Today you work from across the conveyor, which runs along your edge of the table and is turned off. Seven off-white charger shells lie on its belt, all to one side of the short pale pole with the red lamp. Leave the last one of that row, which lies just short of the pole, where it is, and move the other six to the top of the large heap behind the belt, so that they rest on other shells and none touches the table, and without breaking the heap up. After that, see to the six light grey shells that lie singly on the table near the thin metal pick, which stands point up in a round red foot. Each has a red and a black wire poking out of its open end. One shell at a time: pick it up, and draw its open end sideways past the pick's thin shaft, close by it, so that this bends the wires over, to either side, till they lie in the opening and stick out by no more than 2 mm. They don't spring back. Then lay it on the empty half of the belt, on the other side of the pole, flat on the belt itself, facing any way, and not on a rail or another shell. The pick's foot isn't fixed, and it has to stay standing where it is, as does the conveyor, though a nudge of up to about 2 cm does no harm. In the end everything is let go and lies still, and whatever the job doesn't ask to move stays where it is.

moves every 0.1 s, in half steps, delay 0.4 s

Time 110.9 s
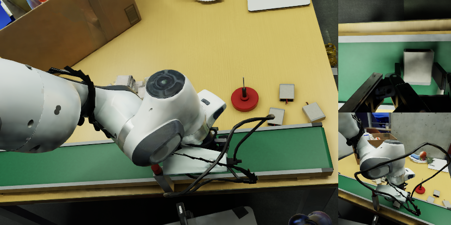C557 R480701336509600500401509505050e424552278

R501502504
hold
R501476503
R503452503
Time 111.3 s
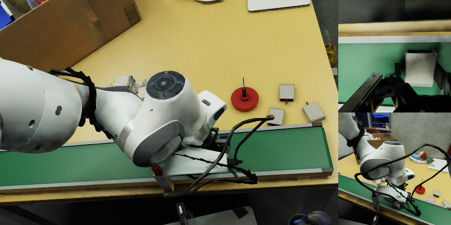C557 R481702336510599500401510505050e423552278

R533436522499502502518
R557424536499506504518
R589438560497514508515
R616456576498520512506
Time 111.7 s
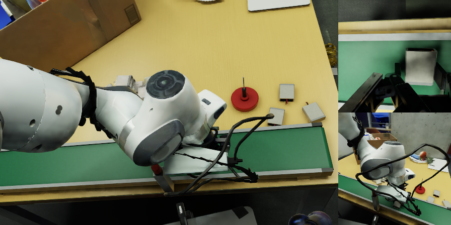C557 R482701337511599500401511505050e424552278

R635476586495526513500
R650494592494528511500
R654508595493528508500
R648520599493528508500
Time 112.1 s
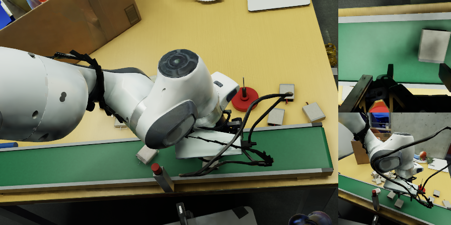C557 R492693345509600502401509507068e428553280

R620548588494524506500
R596572577492522506500
R555586550492516504500
R523588533493512502500
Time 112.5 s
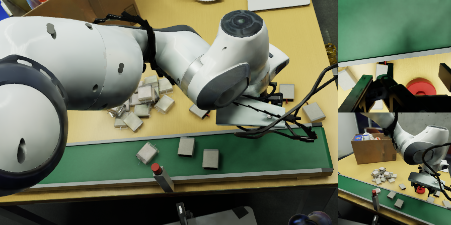C557 R516690359503600503402502520068e442561287

R499564521493510502500
R490534516496508501500
R490508511496506501500
R491496508497506501500
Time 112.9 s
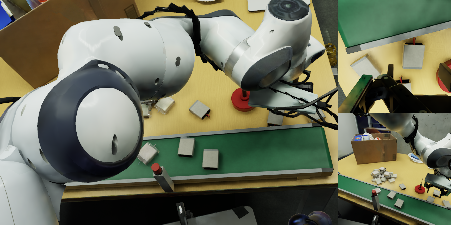C557 R529698366500600502404500527068e453573293

R492492504497506501500
R492494499497506503500
R492494497495504502500
R495496496
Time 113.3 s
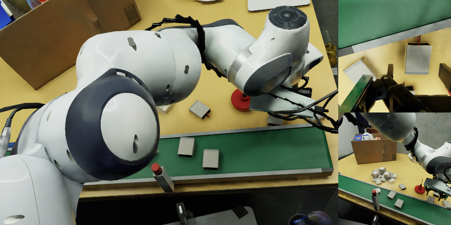C557 R529705368501600501404500528068e454580295

R499496496
R502498494
R504498493
R504500495
